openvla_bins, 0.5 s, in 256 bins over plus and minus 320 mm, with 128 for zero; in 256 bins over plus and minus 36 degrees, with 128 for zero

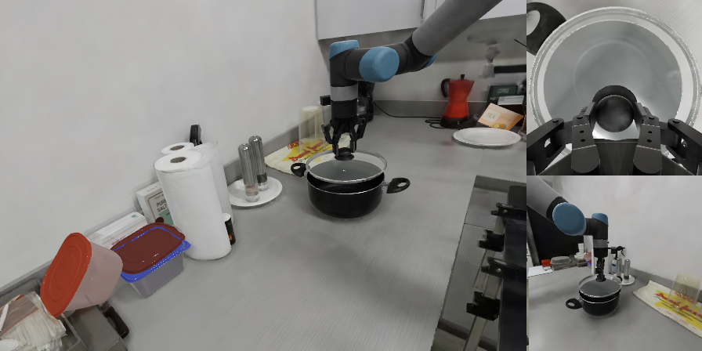R 253 -84 859, 14 89 44, 98 -19 7, 42. Camera 531, -13 -89 -44

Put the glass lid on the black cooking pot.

128 133 129 128 128 128 7
